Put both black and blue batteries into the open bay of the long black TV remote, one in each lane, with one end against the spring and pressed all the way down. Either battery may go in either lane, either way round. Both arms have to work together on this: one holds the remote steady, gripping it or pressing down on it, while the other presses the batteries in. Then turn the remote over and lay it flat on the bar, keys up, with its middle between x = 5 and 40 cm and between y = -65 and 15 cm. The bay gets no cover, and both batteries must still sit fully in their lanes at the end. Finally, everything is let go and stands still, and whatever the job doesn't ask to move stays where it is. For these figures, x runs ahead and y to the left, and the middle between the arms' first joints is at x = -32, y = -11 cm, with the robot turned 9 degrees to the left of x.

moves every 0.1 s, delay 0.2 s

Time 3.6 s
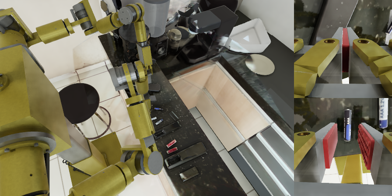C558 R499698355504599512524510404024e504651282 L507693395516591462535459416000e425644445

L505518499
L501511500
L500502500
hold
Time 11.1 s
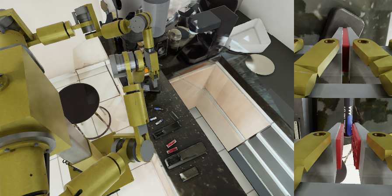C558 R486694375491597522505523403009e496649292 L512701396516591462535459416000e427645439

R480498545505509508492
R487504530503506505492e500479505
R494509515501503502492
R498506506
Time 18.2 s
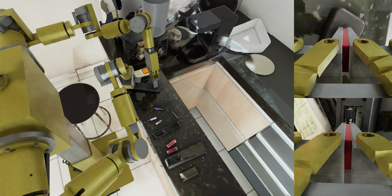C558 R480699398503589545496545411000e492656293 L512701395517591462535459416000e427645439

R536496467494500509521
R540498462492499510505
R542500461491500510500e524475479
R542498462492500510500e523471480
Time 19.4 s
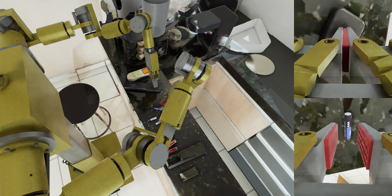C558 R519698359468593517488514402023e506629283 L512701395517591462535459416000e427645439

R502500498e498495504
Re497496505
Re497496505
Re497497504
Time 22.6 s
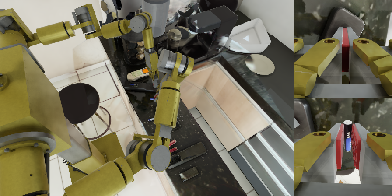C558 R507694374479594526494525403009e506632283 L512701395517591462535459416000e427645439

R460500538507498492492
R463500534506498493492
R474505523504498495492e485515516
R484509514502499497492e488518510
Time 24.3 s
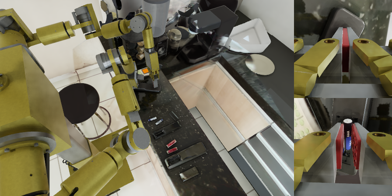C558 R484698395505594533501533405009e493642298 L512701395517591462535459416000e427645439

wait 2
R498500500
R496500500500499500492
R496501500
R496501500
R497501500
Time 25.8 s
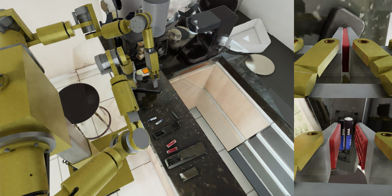C558 R483699395505594533502533405017e493643297 L512701395517591462535459416000e427645439

R503494500501502501508
R506488499502503502508
R509487501504505503507
R513489504506507504500e505510493
R508498502503504502500e501511496
R502505500
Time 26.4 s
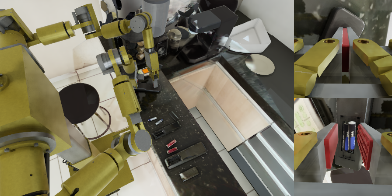C558 R485695396504593537496537407023e494643296 L512701395517591462535459416000e427645439

R500504500
hold
hold
hold
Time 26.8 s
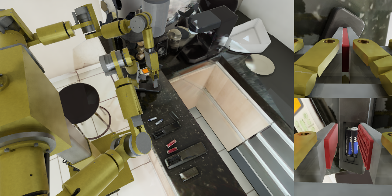C558 R486695396503592538493538408023e494646295 L512701395517591462535459416000e427645439

R501503500500500500476
R502506499500501500476
R501506499500501500486
R498504499
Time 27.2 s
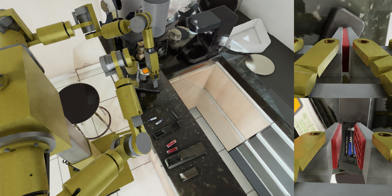C558 R487696396504592538492538408000e494646295 L512701395517591462535459416000e427645439

R497503499
R496503500
R496503500
R496503500
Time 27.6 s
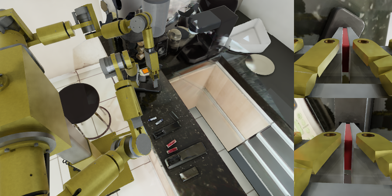C558 R486698396504592538492538408000e494647295 L512701395517591462535459416000e427645439

R496503501
R496502501
R495502501e495507502
R495503501e494508503
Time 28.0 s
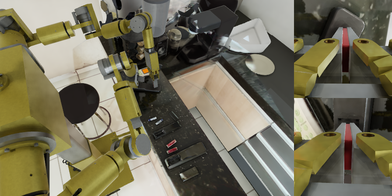C558 R485699396504592538492539408000e493649295 L512701395517591462535459416000e427645439

R495504502
R497505501
R499505500
R500504500
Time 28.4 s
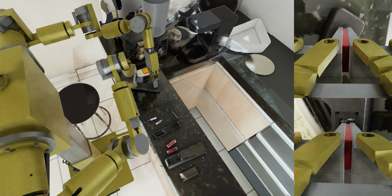C558 R483700396504592539492539408000e492651296 L512701395517591462535459416000e427645439

R500502500
hold
hold
hold
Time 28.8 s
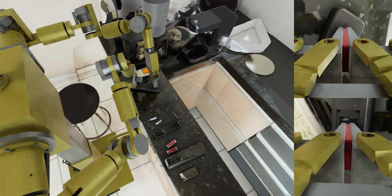C558 R482700397504592539492539408000e492651296 L512701395517591462535459416000e427645439

R501490497
R503478493
R512474481 L500493500
R521475470 L500486500
R525474463505497501540 L499480500501501500540
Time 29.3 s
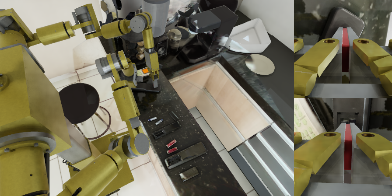C558 R485694392504593538492538408000e495650292 L511701395516591463535459416000e427644439

R525472459510494503540 L497476500502502499540
R523476462516491505540 L490486500508509497540
R520480466520489506540 L482497501515515496540
R517482467521489507540 L478500501517516496529
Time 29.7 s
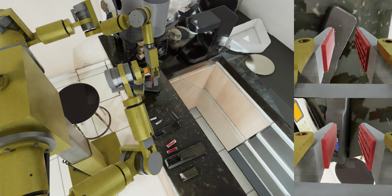C558 R494682377495586551499551414039e504656275 L509694395515593467529464412040e428641439

R516483468521488507532 L478501501517517496519
R516484468521488508516 L479501501516517496507
R515483469521488508505 L481500500515516496500
R515483469521489508500 L486504500511511497500e500509494
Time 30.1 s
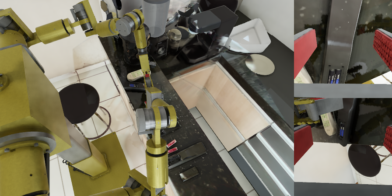C558 R500674363473563573508577437081e507671251 L499694396515598488503487401068e428641439

R515482470521489508500 L491507500507507498500e500512494
R516481470521488508500 L495505498503503500500
R516481469521488508500
R515481470520489508500
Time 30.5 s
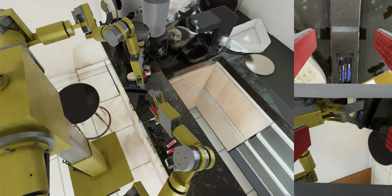C558 R504666352454536581509593464081e503679239 L495695396517599498491499400068e428643438

R514481472519489507500
R511484479514492505500
R508488485509494504500
R504495493505497502500
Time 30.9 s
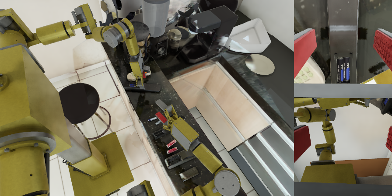C558 R511658338437505577501600494081e503678239 L495695396517599498491500400068e428643437

R501498499e498501506 Le500505497
Re498502505 Le500505497
hold
hold
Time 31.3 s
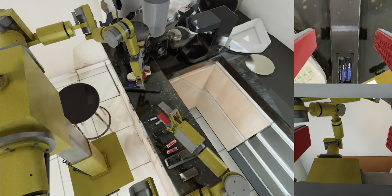C558 R512656336435500576499600499081e504677241 L495695396517599499491500400068e428644437

hold
hold
hold
hold
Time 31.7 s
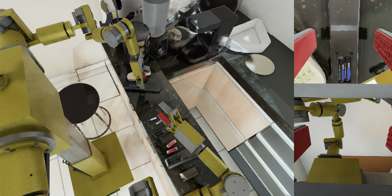C558 R512656336435500576499600500081e504677241 L495695396517599498491500400068e428644437

L505509500
L510519499
L507519499
L504515500
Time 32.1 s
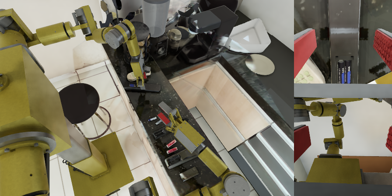C558 R512656336435500576499600500081e504677241 L497698396517599498491500400068e428645436

L503512500
L502510500e498511494
L501506500e499509495
L499502498
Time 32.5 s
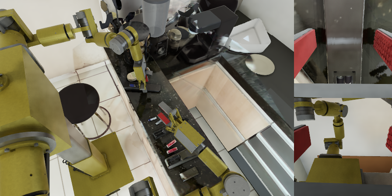C558 R512656336435500576499600500081e504677241 L499704396517599499491500400068e428648435

L500500500500500500460
L500500500500500500460
L500500500500500500460
L500500500500500500460
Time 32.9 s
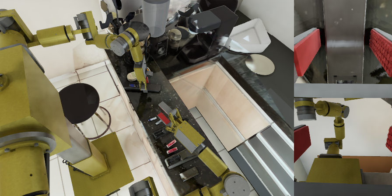C558 R512656336435500576499600500081e504677241 L499705396517599499491500400048e428650434

L500500500500500500460
L500500500500500500460
L500487500
L500473500
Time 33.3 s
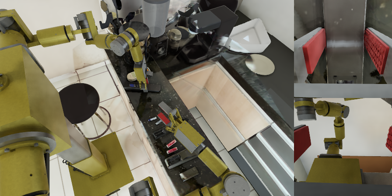C558 R512656336435500576499600500081e504677241 L499705396517599499491500400048e428648434

L502464497498499498490
L503459495495498498490
L505466487487495496490
L507474480480491493490
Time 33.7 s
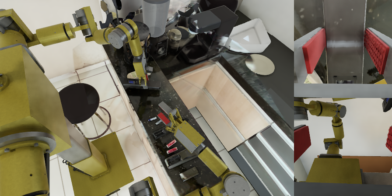C558 R512656336435500576499600500081e504677241 L499694394517598496492498400048e429645434

L507480479477491493490
L507483479477491493490
L507485480477491493490
L506486480477491493490
